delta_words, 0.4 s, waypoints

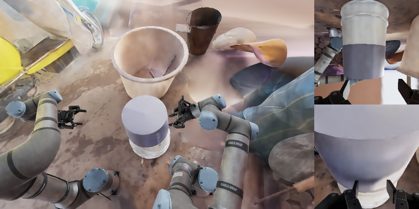R 62 761 395, -71 71 5, 7 0 100, 56. L -457 737 411, 98 18 4, -5 3 100, 88. Camera 1058, -2 83 56, 100 2 0

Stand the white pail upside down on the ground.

R right 13 down 12 near 1 tipaway 0 open 1 L left 7 up 1 tipaway 0
